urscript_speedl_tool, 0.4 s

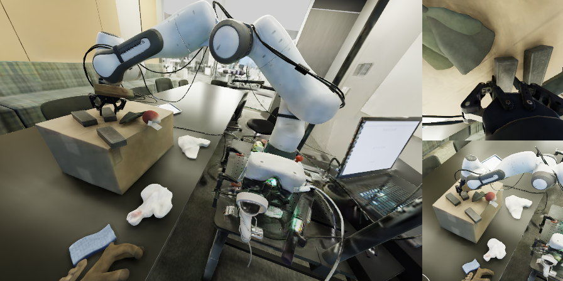R -473 317 634, -29 96 3, -75 -20 -63, 53. Camera 595, 8 53 85, 99 -15 0

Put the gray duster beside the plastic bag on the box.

speedl(in_tool([0.001, 0.000, -0.008, -0.01, 0.00, 0.00]), a=5)
rq_move(49)
